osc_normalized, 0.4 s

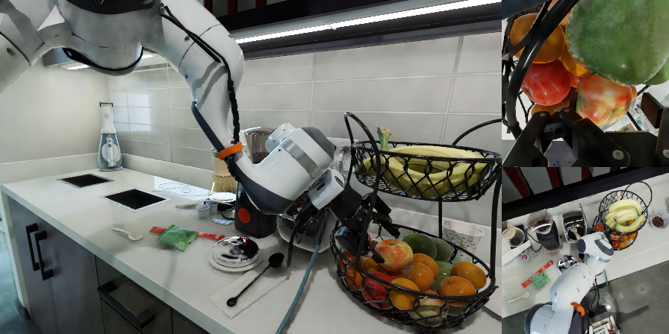R 578 -495 124, 17 -73 -66, 81 -28 51, 74. Camera 13 -479 402, 84 49 -22, 51 -86 3

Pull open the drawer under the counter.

[-0.047, 0.102, 0.063, 0.000, 0.000, 0.000, -0.70]
